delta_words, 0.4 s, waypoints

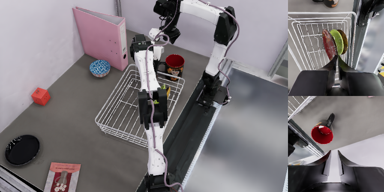R 138 818 1032, -16 99 -1, -63 -9 77, 24. L 48 830 762, 39 86 34, 87 -23 -43, 6. Camera 1031, 0 78 63, 100 0 0

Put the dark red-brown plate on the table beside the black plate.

R up 1 tipaway 0 close 1 L right 14 up 76 near 24 tipaway 15 cw 4 tipright 6 close 6
